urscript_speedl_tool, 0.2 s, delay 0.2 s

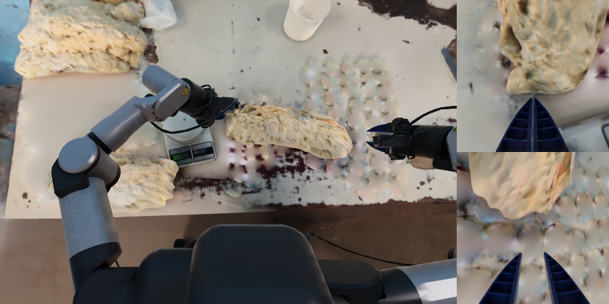R 476 856 249, -36 87 33, 2 -35 94, 32. L -18 874 327, 48 88 4, -8 9 -99, 2. Camera 906, 1 97 22, 100 -1 0

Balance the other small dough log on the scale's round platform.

speedl(in_tool([0.060, -0.004, 0.048, 0.00, 0.00, 0.00]), a=5) # right
rq_move(178) # right
speedl(in_tool([-0.005, 0.003, 0.016, 0.00, 0.00, 0.00]), a=5) # left
rq_move(250) # left
